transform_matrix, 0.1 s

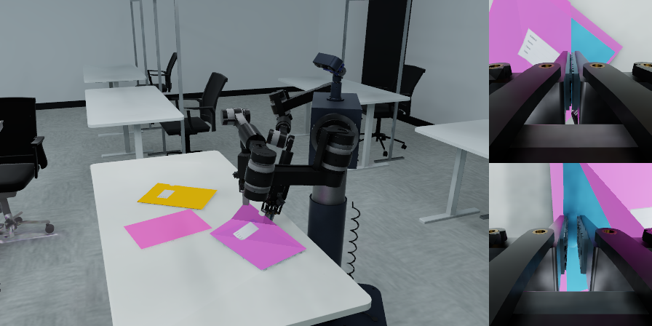R 291 141 25, 22 24 -94, 63 70 33, 8. L 374 157 129, 0 0 -100, -12 -99 0, 0. Base. Head 28 54. Camera 106 1694 860, 17 -92 -34, -98 -18 0
right matrix: -0.743 0.631 0.224 0.291 0.669 0.704 0.238 0.141 -0.008 0.327 -0.945 0.025; gripper: 0.008
left matrix: 0.993 -0.118 0.002 0.374 -0.118 -0.993 0.003 0.157 0.002 -0.003 -1.000 0.129; gripper: 0.000
base: 0.000 0.000 0.000
head: 0.496 0.948

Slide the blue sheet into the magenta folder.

right matrix: -0.746 0.628 0.223 0.288 0.666 0.706 0.241 0.141 -0.006 0.328 -0.945 0.025; gripper: 0.022
left matrix: 0.993 -0.118 0.002 0.374 -0.118 -0.993 0.003 0.157 0.001 -0.003 -1.000 0.129
